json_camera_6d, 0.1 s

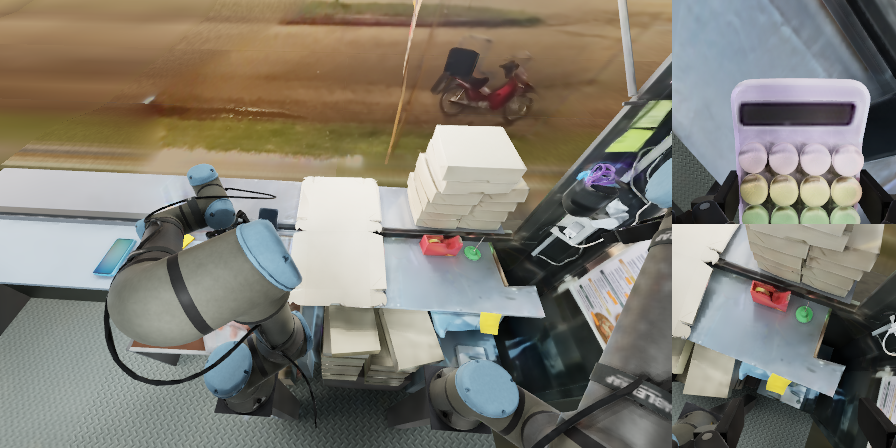R 579 19 545, -10 27 96, 95 -25 17, 87. L -367 62 975, 0 63 78, 65 -59 48, 86. Camera 948, 0 -62 -78
{"right": {"position": [0.579, 0.019, 0.545], "rotation": [-0.289, -0.929, 0.232, 0.952, -0.254, 0.170], "gripper": 0.087}, "left": {"position": [-0.367, 0.062, 0.975], "rotation": [-0.757, -0.508, 0.411, 0.653, -0.589, 0.476], "gripper": 0.086}}

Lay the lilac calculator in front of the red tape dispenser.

{"right": {"position": [0.579, 0.019, 0.545], "rotation": [-0.290, -0.928, 0.233, 0.952, -0.255, 0.170], "gripper": 0.087}, "left": {"position": [-0.297, 0.035, 1.002], "rotation": [-0.671, -0.576, 0.467, 0.742, -0.521, 0.423], "gripper": 0.046}}
